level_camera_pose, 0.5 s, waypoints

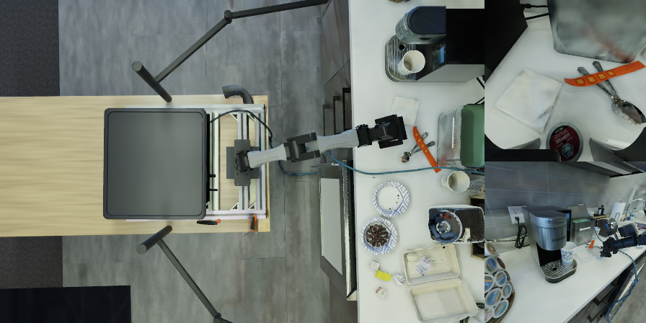R 613 1955 177, 78 61 16, 21 0 -98, 71. Camera 1995, 0 100 3, 100 0 0
R653989294578561516521500402071

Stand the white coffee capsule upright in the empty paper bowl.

R655992294577562516520500402051
